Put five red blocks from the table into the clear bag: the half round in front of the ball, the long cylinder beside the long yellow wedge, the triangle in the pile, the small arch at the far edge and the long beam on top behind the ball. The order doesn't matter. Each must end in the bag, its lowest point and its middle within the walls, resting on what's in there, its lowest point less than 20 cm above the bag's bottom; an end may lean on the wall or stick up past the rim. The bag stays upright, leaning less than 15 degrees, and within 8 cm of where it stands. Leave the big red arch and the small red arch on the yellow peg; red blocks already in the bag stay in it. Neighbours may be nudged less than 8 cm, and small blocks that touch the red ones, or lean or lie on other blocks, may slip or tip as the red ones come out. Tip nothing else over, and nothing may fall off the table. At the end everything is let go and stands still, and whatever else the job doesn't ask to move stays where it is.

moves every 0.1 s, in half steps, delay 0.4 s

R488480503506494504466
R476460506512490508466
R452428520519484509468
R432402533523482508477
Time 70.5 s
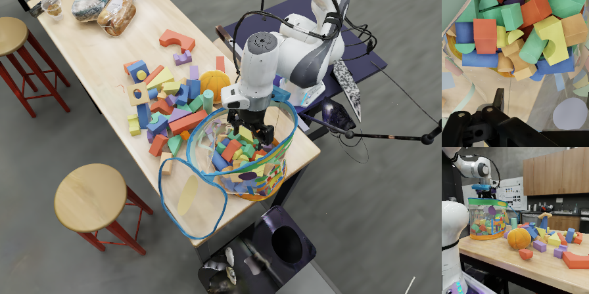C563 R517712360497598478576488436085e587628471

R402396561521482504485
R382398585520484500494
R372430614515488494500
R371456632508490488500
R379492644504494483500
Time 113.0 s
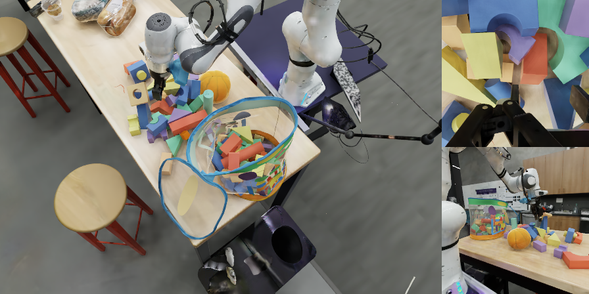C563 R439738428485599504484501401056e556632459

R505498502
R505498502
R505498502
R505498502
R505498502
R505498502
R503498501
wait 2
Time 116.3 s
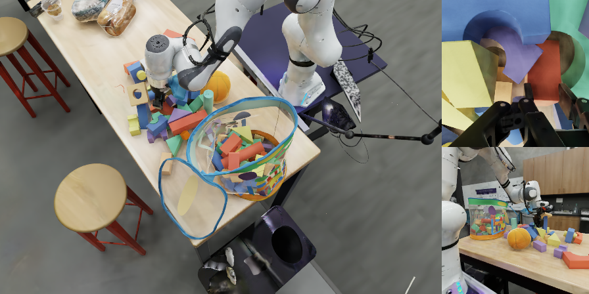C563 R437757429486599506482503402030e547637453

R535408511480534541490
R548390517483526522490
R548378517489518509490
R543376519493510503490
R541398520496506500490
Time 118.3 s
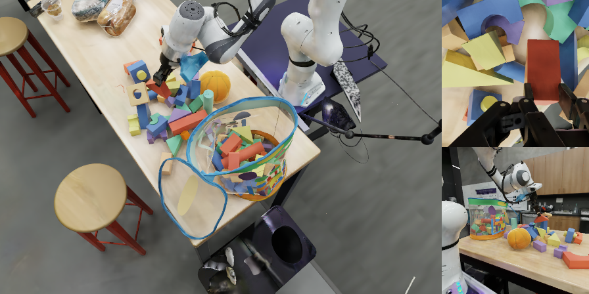C563 R441727432460591501455481413030e570629471

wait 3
R518496497499506492490
R539490494499510481490
R563464475495514474490
R579436456489514470490
R589402428486514471490
R592382409484512472490
R590368395484512472490
R589364387483512475490
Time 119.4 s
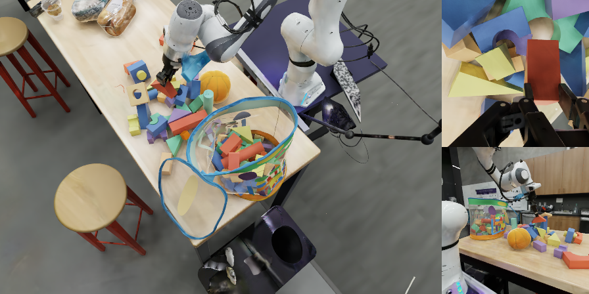C563 R448725431470595504448487416030e573628473

R583366378484510477490
R581368373484510477490
R580376366484510478490
R581382362484512478490
R586398353487512479490
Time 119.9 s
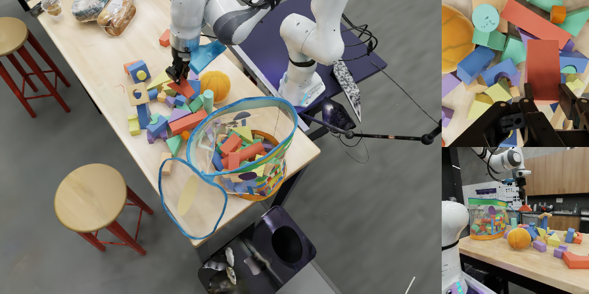C563 R466702414486599497439489421030e579628476

R587412346489512479490
R590438347491512480490
R591458349493514479490
R589490365496516480490
R588514378499516481490
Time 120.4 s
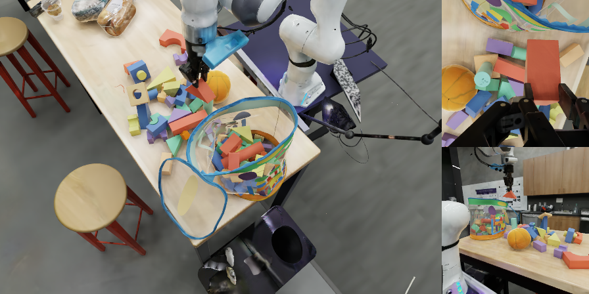C563 R485680391497599489433490427030e579628474

R583550409503518481490
R579576434507520480490
R569608469512524482490
R560630492516526482490
R544644512521528489490
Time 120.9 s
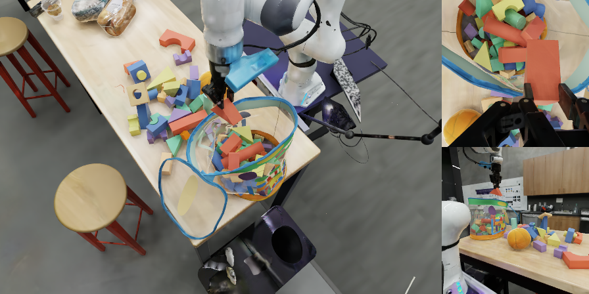C563 R501677371505599488426496433030e577628468

R532650524525528492490
R508644529528530499490
R491636530532532504490
R472610516531532507490
R462590503530530509490
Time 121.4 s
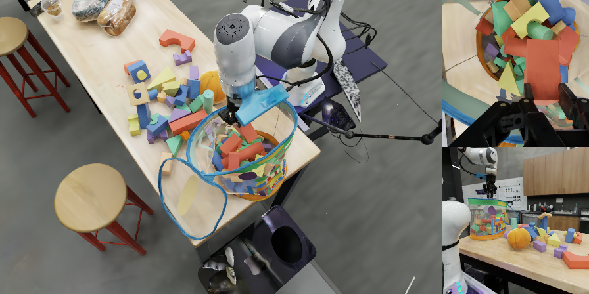C563 R514700370514599503416514448030e576628464

R461562486522526506490
R466540475517522504490
R475522471509514501527
R481512475504508498527
R486508478501502497527
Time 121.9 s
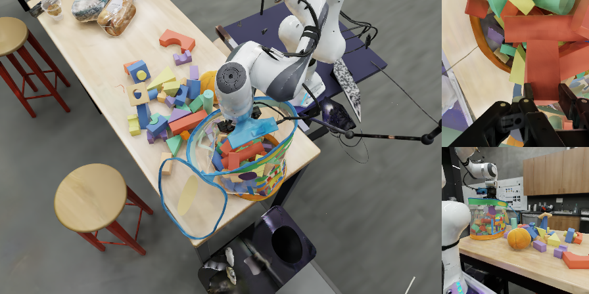C563 R513719377513597521408520467030e573629458

R490506482499502498519
R493502483499500498511
R494502485
R494502485
R495504489
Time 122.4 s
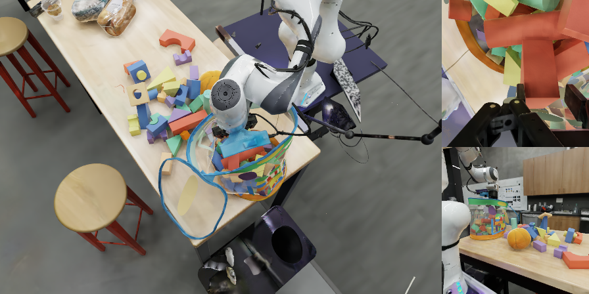C563 R510723376513596526405520476054e569630453

R496504491
R500502494
hold
R504498498
R504498500
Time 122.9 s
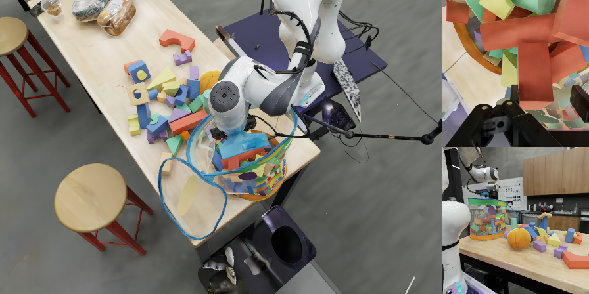C563 R508723374513596526405519476057e568631452

R504498500
R504500500
hold
hold
hold
hold
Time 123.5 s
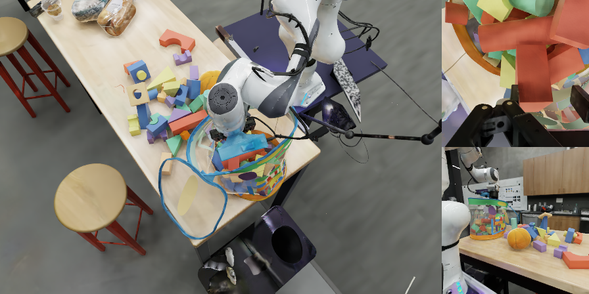C563 R508723374513596526405520476057e567631451

hold
R505504507501504493500
R509508511503508488500
R506508510504508490460
R500508504502504495460
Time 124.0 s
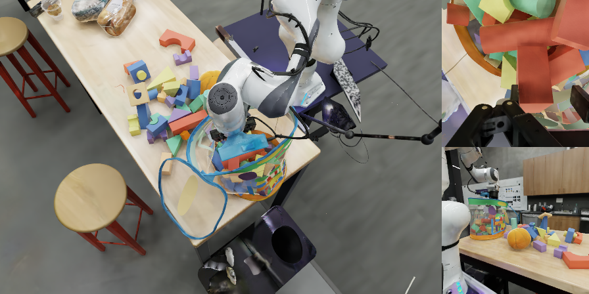C563 R509723373514596526405520476057e567631451

R496506500501502497460
R497504497502500499460
R497504497502500499464
R495504498502500499470
R495504498502500499470
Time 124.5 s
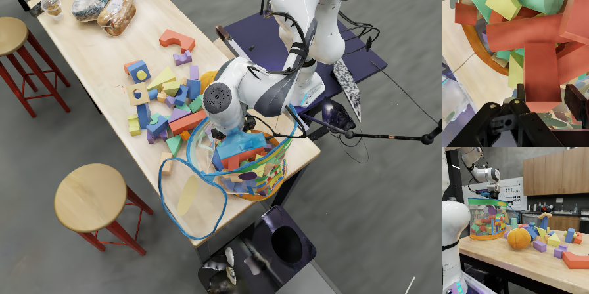C563 R510724375519595526406525479037e567631451

R497502497500500500470
R497502497
hold
hold
hold
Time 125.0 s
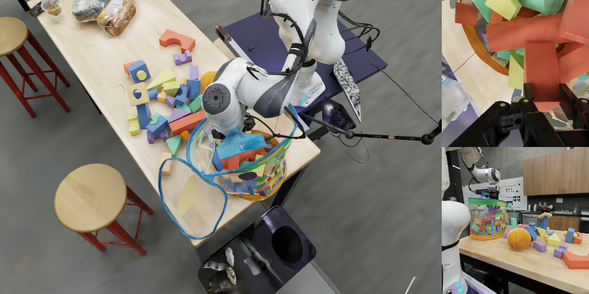C563 R510724375520594527406526479031e566631450

R496500495
R492498492
R485502489
R479504487
R483506490
R488506492
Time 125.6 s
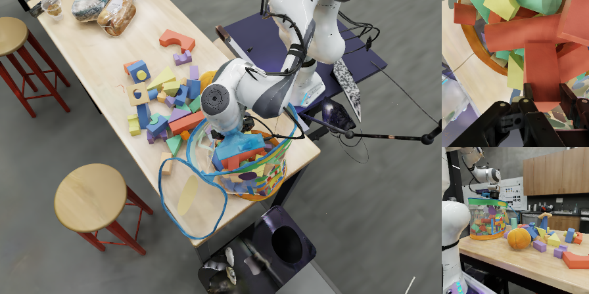C563 R509724375520594527406526479031e566632450

R493504494
R497502497
R497502497500500500522
R497500499500500500522
R497500499500500500522
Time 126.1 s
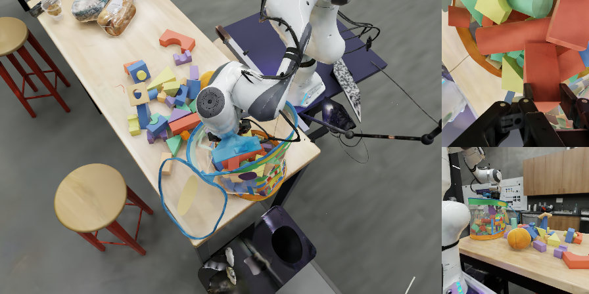C563 R507725373520594527406526479031e564633448

R498500501500500500515
R498498501501500502507
hold
hold
hold
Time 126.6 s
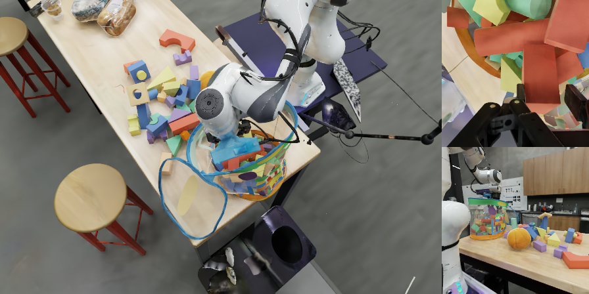C563 R507726373520594527406526479053e564633447

hold
hold
hold
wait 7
R499480492499490498500
R495462483498480496500
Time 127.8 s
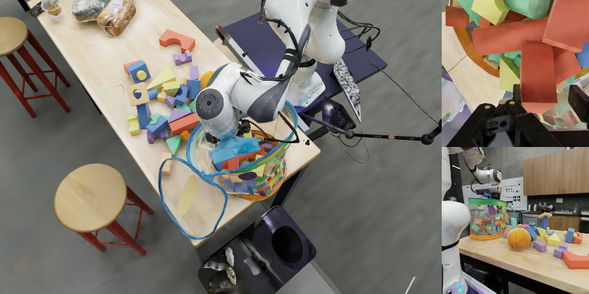C563 R506726373520594527406526479053e564633447

R485426474495466493500
R472402470492456490500
R455378476488448488500
R439366480486442487500
R420374501483436485500
R406386518479432485500
R396424548477426486500
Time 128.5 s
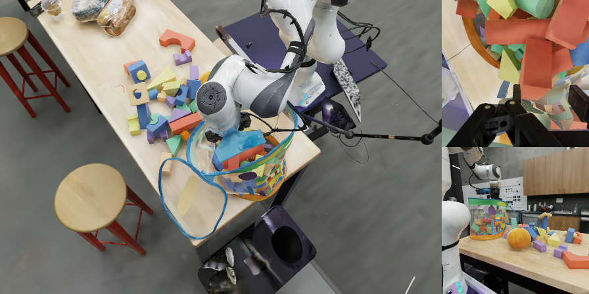C563 R505712370516595527412527460053e563633447

R392456569474420489500
R402506591473416492500
R411540603470412495500
R434588610471410497500
R457622614471408499500
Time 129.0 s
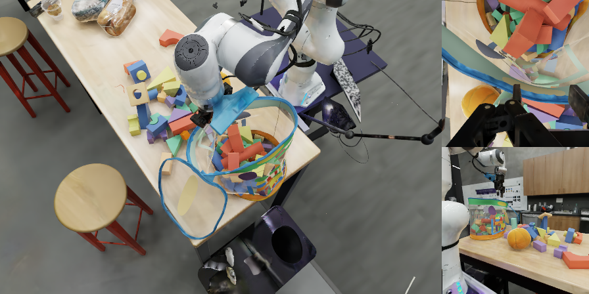C563 R489691375513597520439524424053e562633449

R482650607475410502500
R501664601476410504500
R520660589478416505500
R529650579481420506500
R533620562483432505500
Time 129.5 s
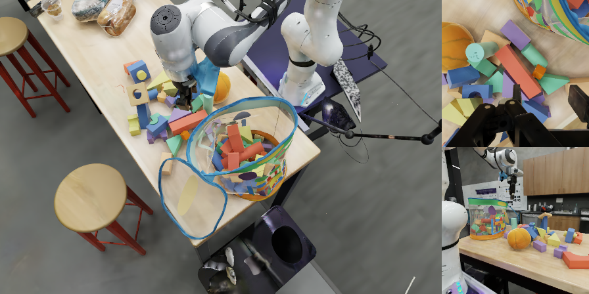C563 R472704395507599511490511401053e565630458

R534592549485444506500
R527554532489464505500
R519526518491478504500
R510508509493488505500
R504502505493494505500
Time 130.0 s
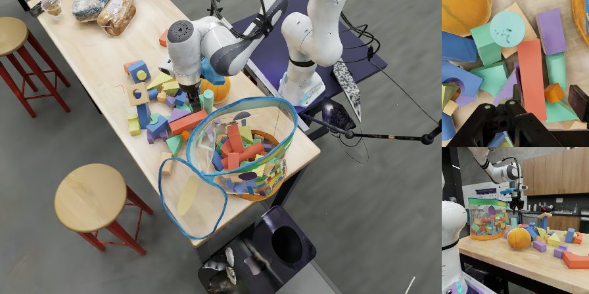C563 R474729408503600505533504406053e571629465

R502502506493496505500
R502504504494496502500
R502504506
hold
hold
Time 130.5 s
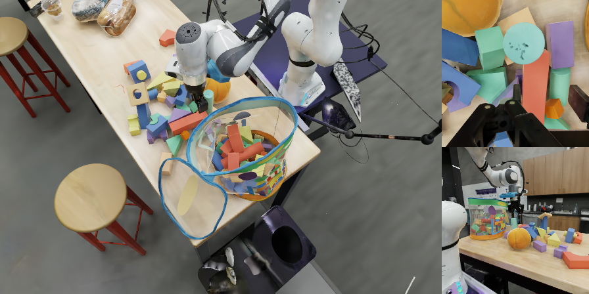C563 R476733410501600503544502410053e573628467

hold
R502500495
R500500496
hold
hold
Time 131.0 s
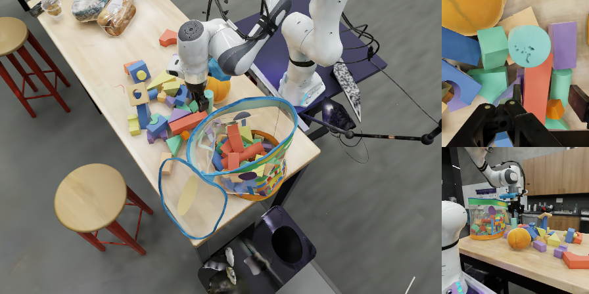C563 R476734411500600501546501411053e574628468

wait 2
R499514498500502500506
R498528496499506498506
R498552496499506498505
R497572497499508498500
R496584500501508497500
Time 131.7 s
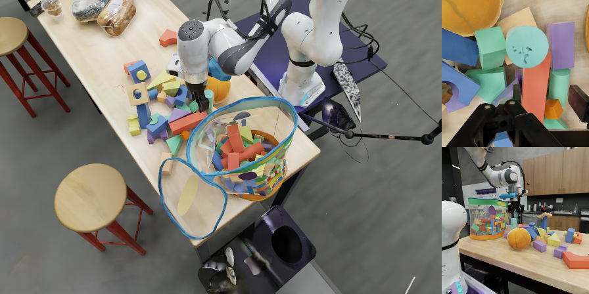C563 R477734411500600500545500411053e574628468

R496586500501506497500
R496574500
R496562500
R496546500
R496536500
